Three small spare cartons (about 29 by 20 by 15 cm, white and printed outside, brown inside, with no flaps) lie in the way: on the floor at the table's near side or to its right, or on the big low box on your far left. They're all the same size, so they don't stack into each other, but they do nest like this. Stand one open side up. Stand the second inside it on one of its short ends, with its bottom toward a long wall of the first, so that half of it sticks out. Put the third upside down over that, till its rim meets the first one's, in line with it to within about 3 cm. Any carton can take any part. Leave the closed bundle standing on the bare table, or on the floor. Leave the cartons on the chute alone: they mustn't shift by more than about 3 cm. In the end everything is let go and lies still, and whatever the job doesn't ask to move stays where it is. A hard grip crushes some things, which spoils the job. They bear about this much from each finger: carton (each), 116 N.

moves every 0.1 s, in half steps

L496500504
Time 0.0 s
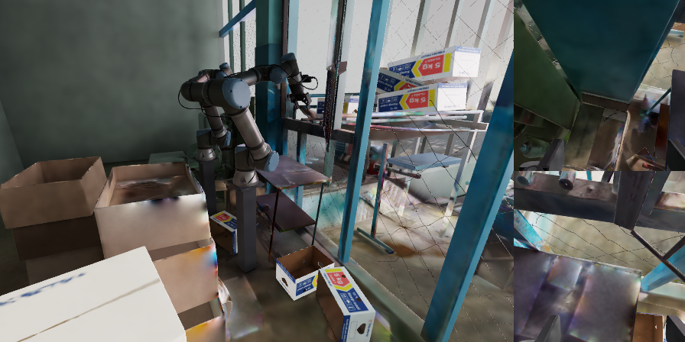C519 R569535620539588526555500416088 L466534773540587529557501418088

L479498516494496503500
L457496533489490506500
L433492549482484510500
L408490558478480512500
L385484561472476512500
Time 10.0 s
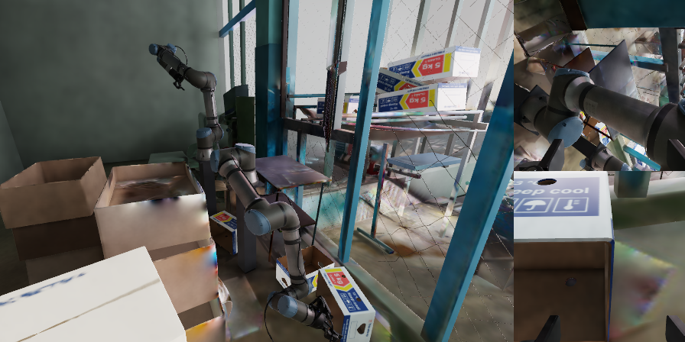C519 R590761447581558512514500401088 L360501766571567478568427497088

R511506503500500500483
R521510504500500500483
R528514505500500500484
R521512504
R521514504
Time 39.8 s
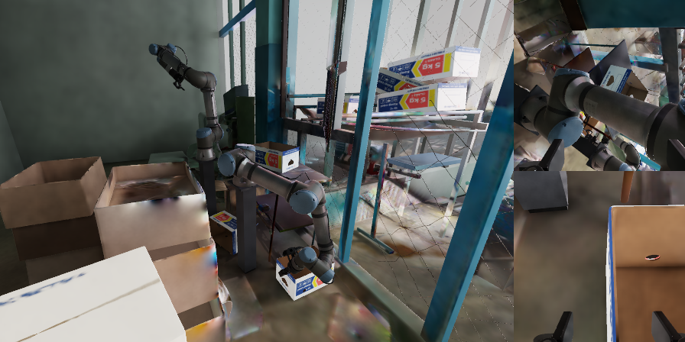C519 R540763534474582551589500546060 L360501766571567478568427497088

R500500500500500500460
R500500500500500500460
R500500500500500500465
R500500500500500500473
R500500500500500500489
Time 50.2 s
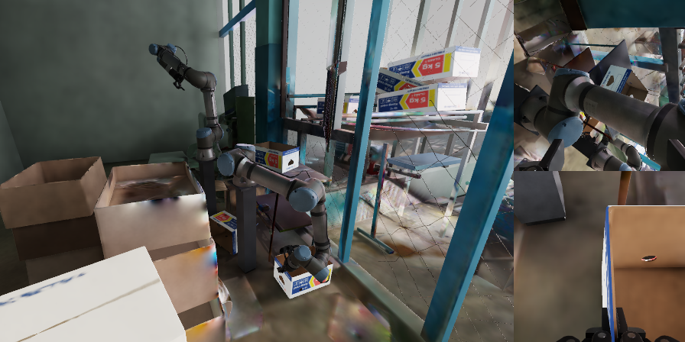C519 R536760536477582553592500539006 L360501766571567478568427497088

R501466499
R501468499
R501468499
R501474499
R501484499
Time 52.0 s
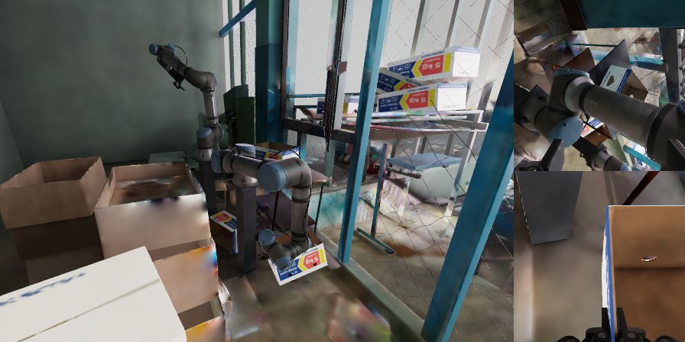C519 R513727528514582556593469522006 L360501766571567478568427497088

R404384513489522462495
R418396524488520466495
R440418525488514475495
R465448519493510485495
R486478509496504493495
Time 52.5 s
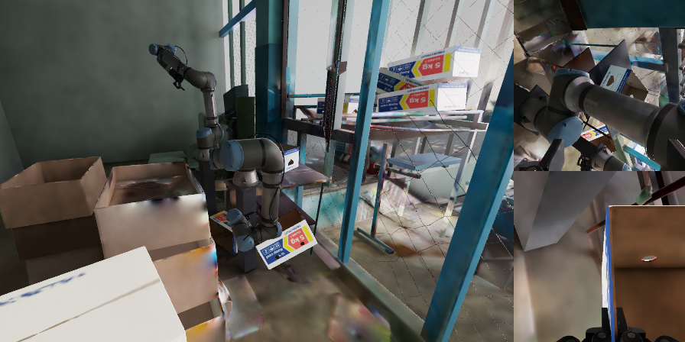C519 R499708532537580547587452514006 L360501766571567478568427497088

R497496503
hold
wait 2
R503494497
R508480489497496500495
R518460476494492500495
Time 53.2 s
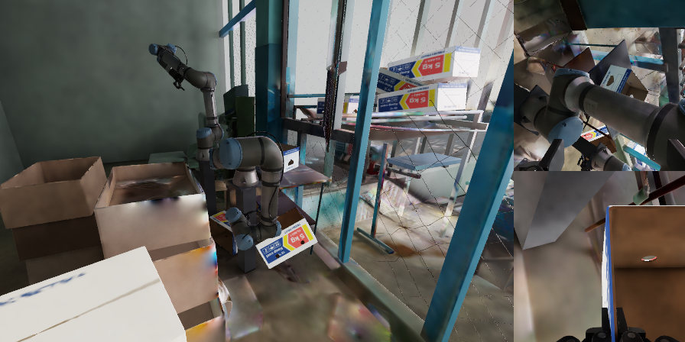C519 R499706531538581546586451515006 L360501766571567478568427497088

R529436464493488499495
R539416457490486499495
R547396454487482496495
R553378457484480496495
R559362462483478495495
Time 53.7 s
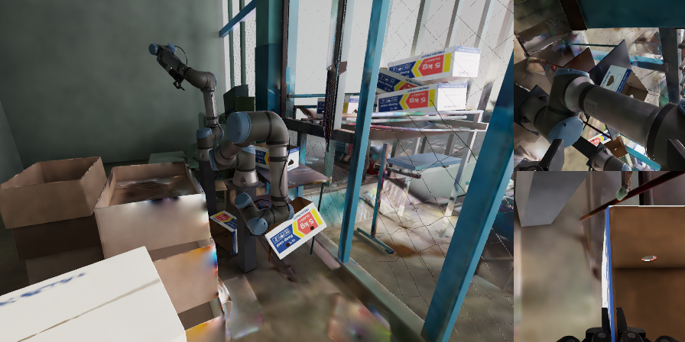C519 R509683522534584543582451531006 L360501766571567478568427497088

R560350475482476496495
R559344488480474495495
R555338503480472492495
R550336518479472490495
R542338532479472490495
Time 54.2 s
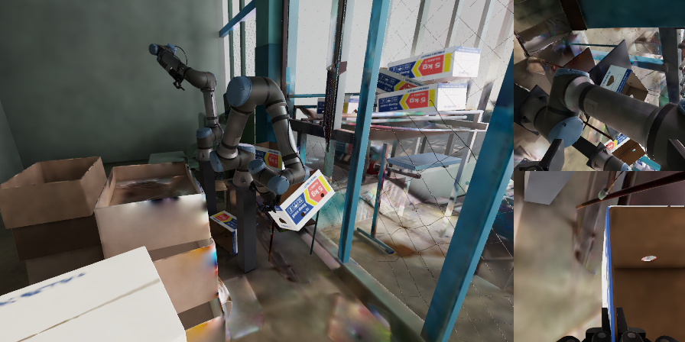C519 R522647522531588536570454555006 L360501766571567478568427497088

R530344543480472492495
R518354553481474490495
R507366562483474489495
R495380565484476488495
R488396564486476489495
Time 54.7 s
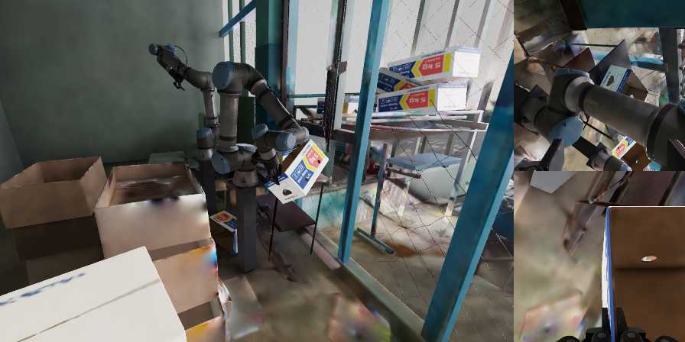C519 R525615535531590529553458574006 L360501766571567478568427497088

R481412560486478489495
R478428554487480490495
R474442547489484492495
R478456537491488494495
R482470527494492494495
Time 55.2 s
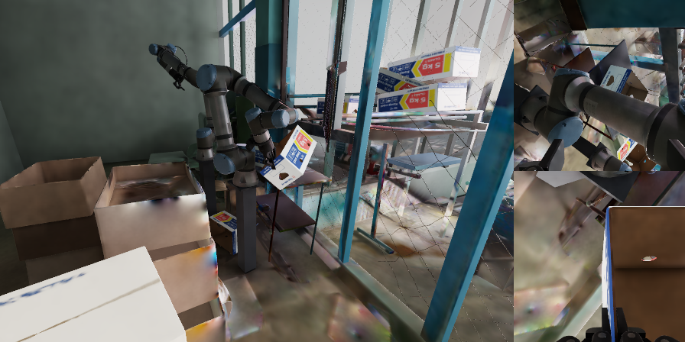C519 R520601546534590526539462584006 L360501766571567478568427497088

R488484516497494497495
R493494507
hold
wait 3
R503498500
R507490501500498503495
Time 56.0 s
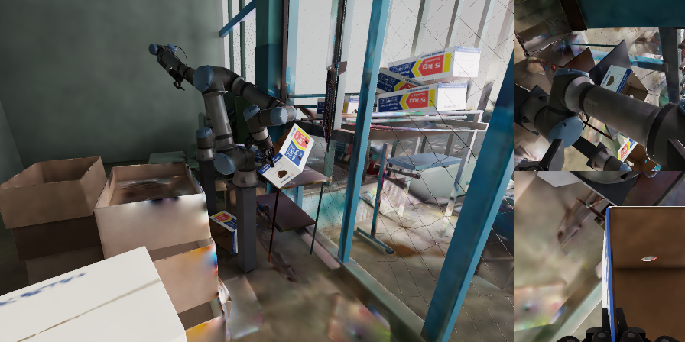C519 R519599547534590526537462585006 L360501766571567478568427497088

R514478503497492506495
R523464505494488509495
R527450509493484510495
R533438515492480511495
R536426521490476513495
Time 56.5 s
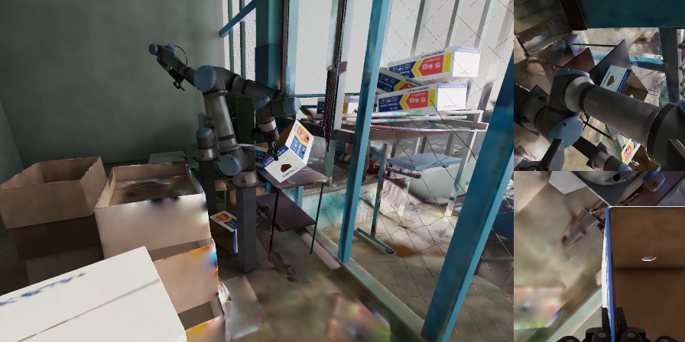C519 R524589550524594525529469590006 L360501766571567478568427497088

R539414526486474514495
R536404529485472513495
R533394535482470513495
R529386539480468512495
R523378542478468509495
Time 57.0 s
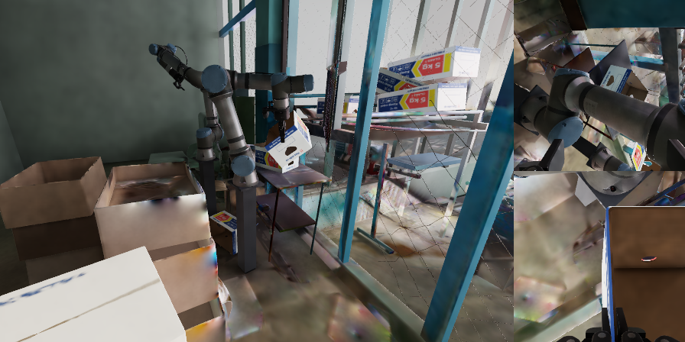C519 R531569556510598517512482598006 L360501766571567478568427497088

R518372542476466505495
R512368539476466502495
R508366535476464499495
R503366528476466496495
R500368523477464492495
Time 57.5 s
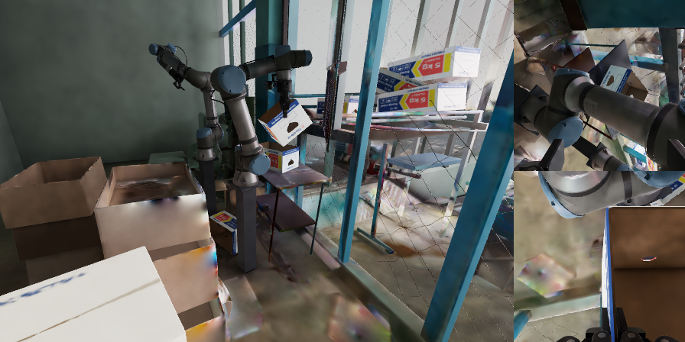C519 R534536565506600498483503598006 L360501766571567478568427497088

R500372514477466489495
R500378508480466486495
R504384501483470486495
R507394498486470486495
R510406496488474486495
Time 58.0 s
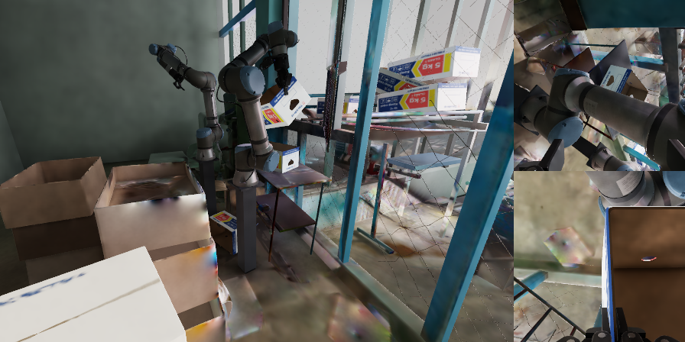C519 R534511566517598487462519590006 L360501766571567478568427497088

R513418496491476486495
R514430494494480486495
R514444494496482490495
R511460497497486492495
R507476496499492496495
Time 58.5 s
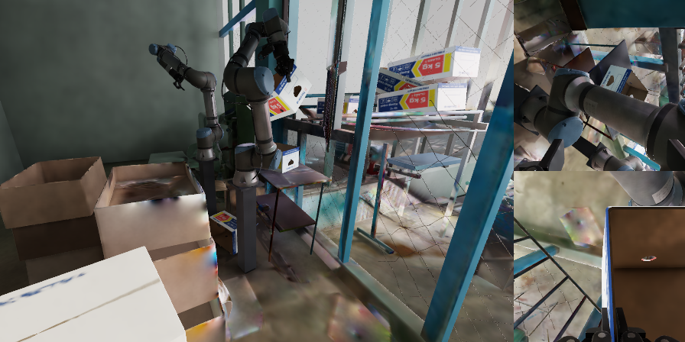C519 R537495565529595486449528582006 L360501766571567478568427497088

R504490501
hold
hold
hold
hold
R506502506496500499495
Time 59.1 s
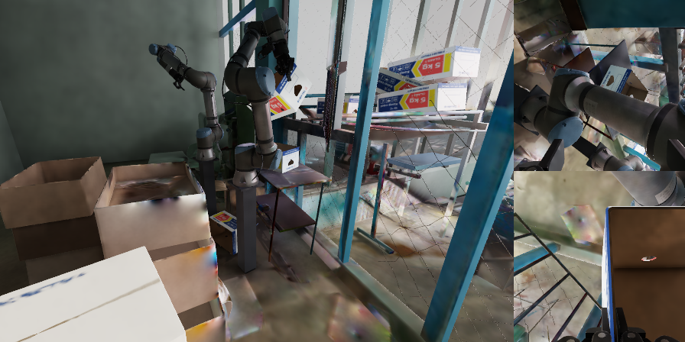C519 R537495565529595486449528581006 L360501766571567478568427497088

R524508524486498497495
R548518552470496493495
R568528585457492487495
R576532623446486475495
R575534659441476463495
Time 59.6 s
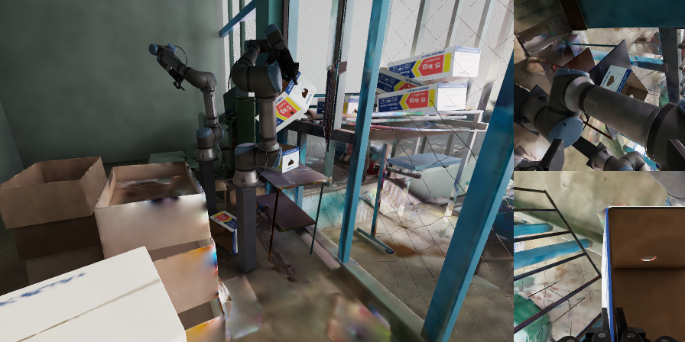C519 R550500583541583462449556566006 L360501766571567478568427497088

R561534696440466450495
R536536724445454439495
R501540749454442433495
R462546758463432431495
R424554752471426435495
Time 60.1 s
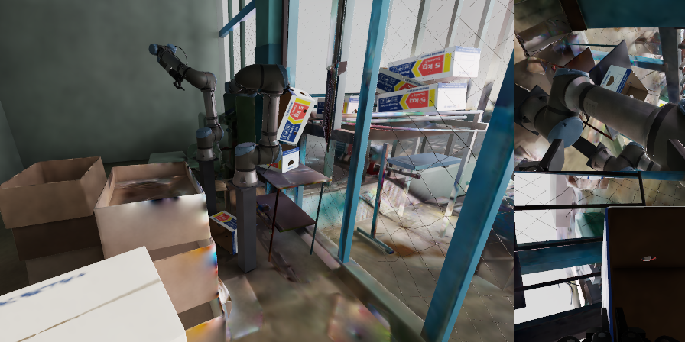C519 R552509636588534466471594519006 L360501766571567478568427497088

R394560731478424442495
R377564699485426452495
R380562656491434463495
R399552611494448475495
R433536563495468485495
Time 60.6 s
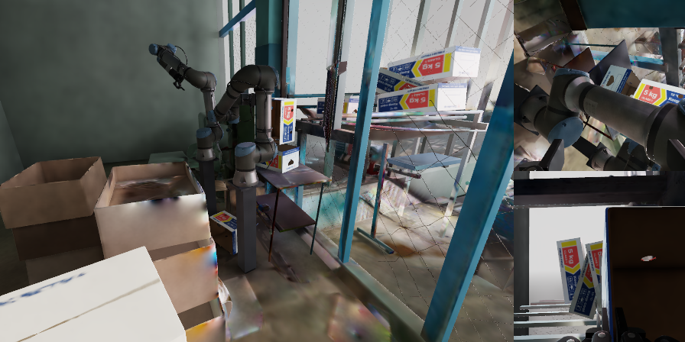C519 R529521673599503511497600501006 L360501766571567478568427497088

R469516526497486494495
R492504506
hold
hold
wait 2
R500512500
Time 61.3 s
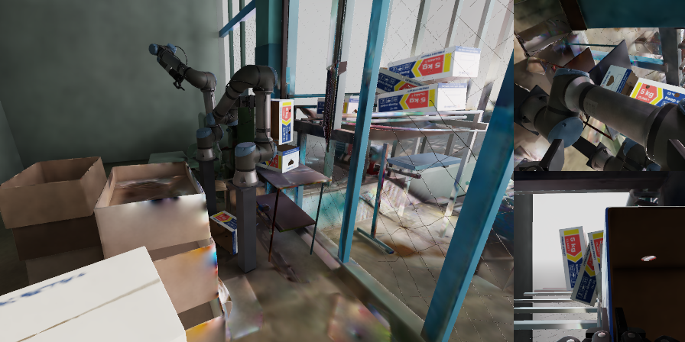C519 R525524676599500517500600500006 L360501766571567478568427497088

R500524500501498501495
R499534499504498501495
R497522500
R496522501
R496524504
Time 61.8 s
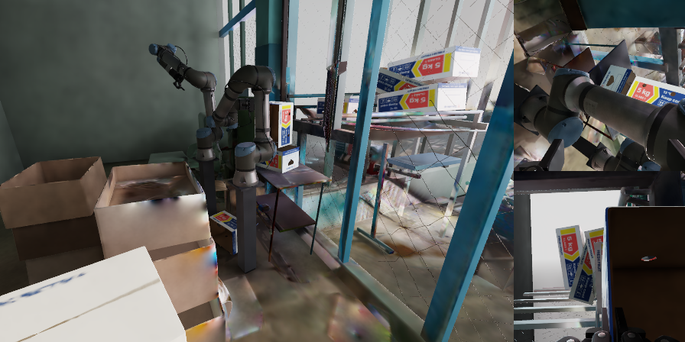C519 R525528676598501518499600502006 L360501766571567478568427497088

R496532504
R496532504
R496532504
R494532506
R496520501
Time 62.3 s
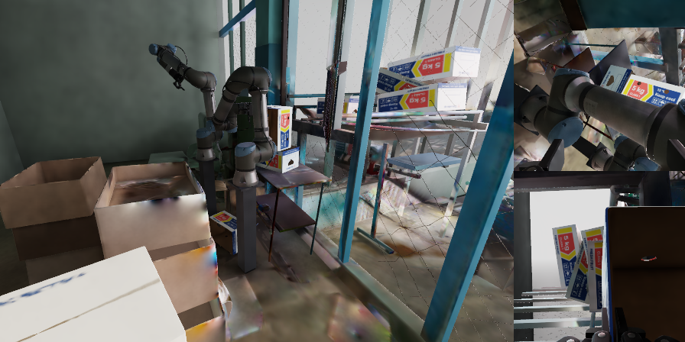C519 R523536677598501518499600502006 L360501766571567478568427497088

R496522501
R496524501
R494532506
R494532506
R494532506
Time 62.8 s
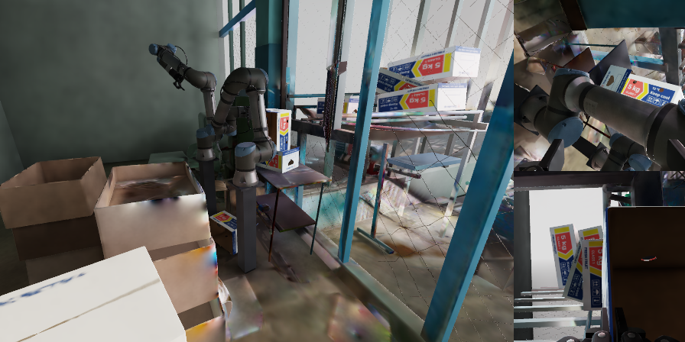C519 R522542679598501518499600502006 L360501766571567478568427497088

R496532504
R497520503
R496522501
R496524501
R494532503
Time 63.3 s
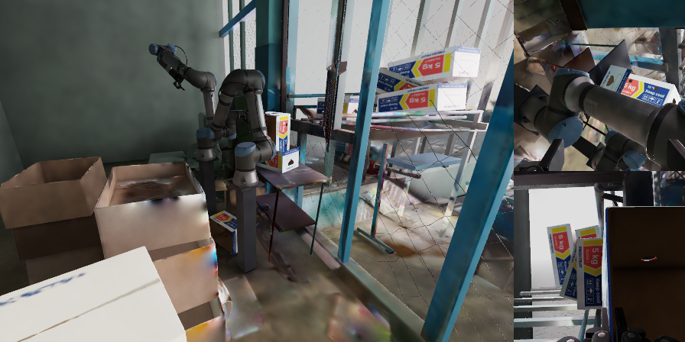C519 R521547679598501518499600502006 L360501766571567478568427497088

R496532504
R494532506
R494532506
R497520503
R499522501
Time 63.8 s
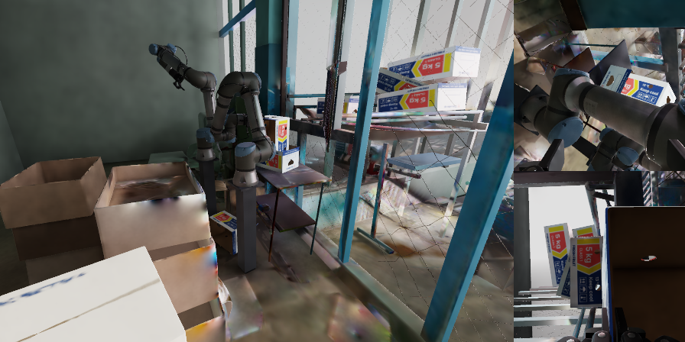C519 R520554681598501518499600502006 L360501766571567478568427497088

R500524500
R500534500
R501532499
R501534499
R501532499
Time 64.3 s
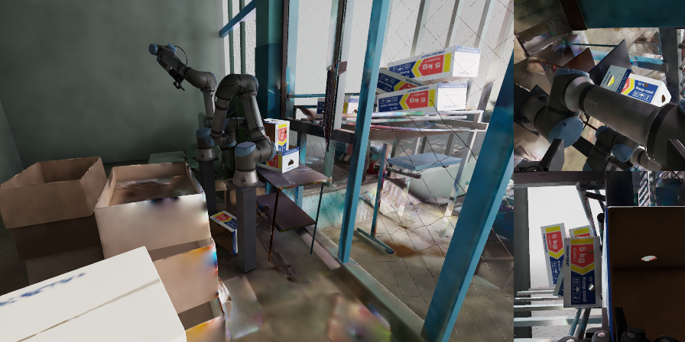C519 R520561681598501518499600502006 L360501766571567478568427497088

R501532499
R501526499
R501522499
R501518499
R501516499
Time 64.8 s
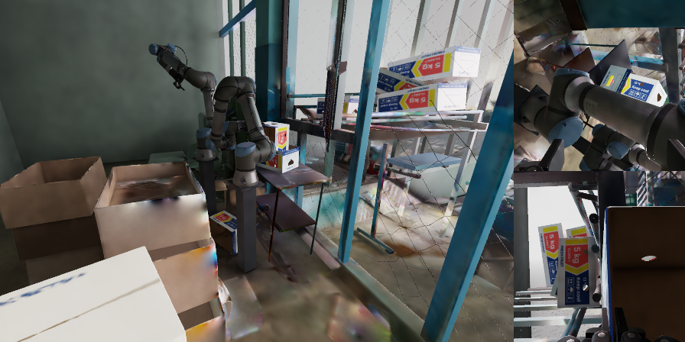C519 R520567681598501518499600502006 L360501766571567478568427497088

R501508499499500499535
R501504499499500499535
R501500499500500500535
R500500500500500500521
R500500500500500500508
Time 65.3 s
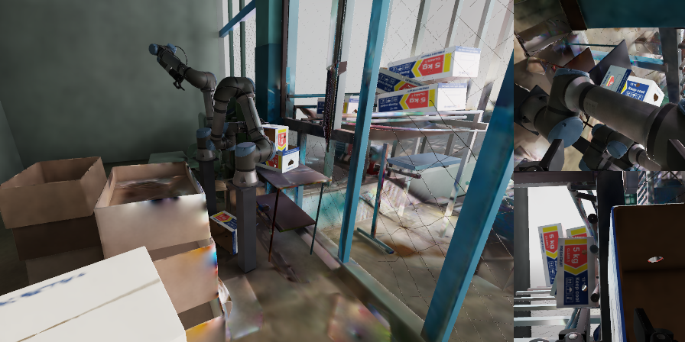C519 R520568681598501518499600502041 L360501766571567478568427497088

hold
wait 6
R489500497
R477500495
R466500492
R467500493
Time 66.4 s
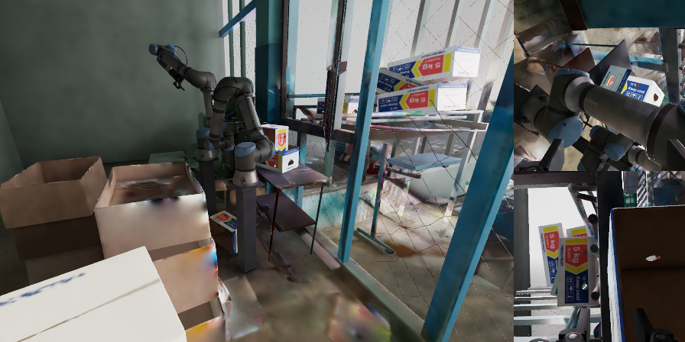C519 R517567680598501518499600502041 L360501766571567478568427497088

R466500495
R474500495
R476500496
R479500496
R476500496
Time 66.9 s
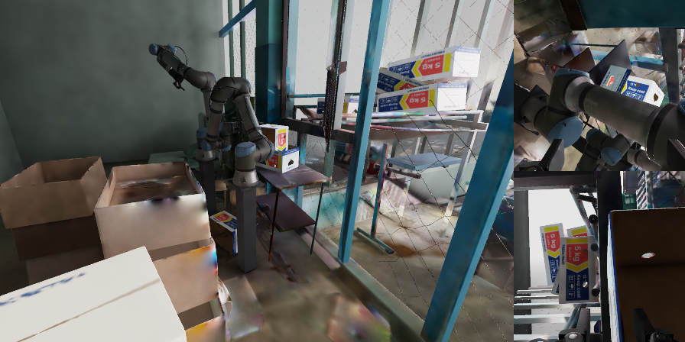C519 R510567679598501518499600502041 L360501766571567478568427497088

R479500496
R480500498
R483500497
R484500496
R486498497
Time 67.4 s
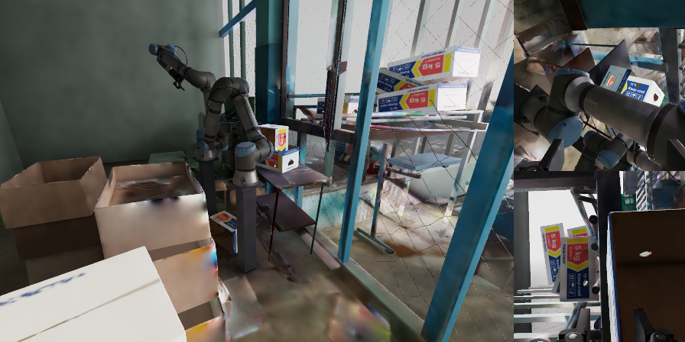C519 R506567678598501518499600502041 L360501766571567478568427497088

R486498497
R489500497
R489500497
R490490499
R489478497
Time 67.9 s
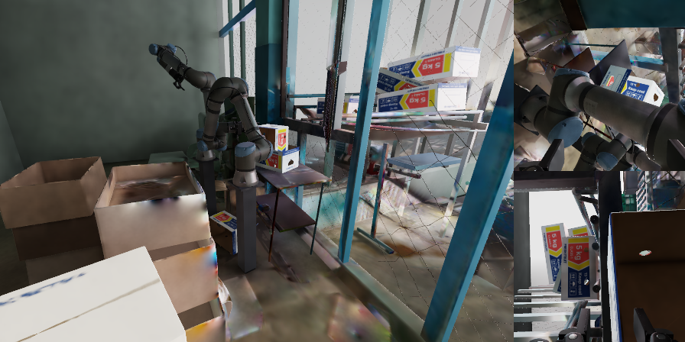C519 R504566678598500518499600502041 L360501766571567478568427497088

R491474497
R496484499
R499494499
hold
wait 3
R494504500499502501500
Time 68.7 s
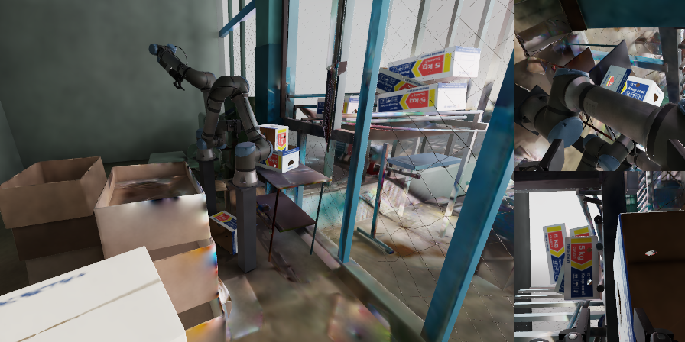C519 R503564677598500518499600502041 L360501766571567478568427497088

R479520496494504506500
R453542491490504510500
R426568484485504516500
R403592479478504523500
R385618472472504529500
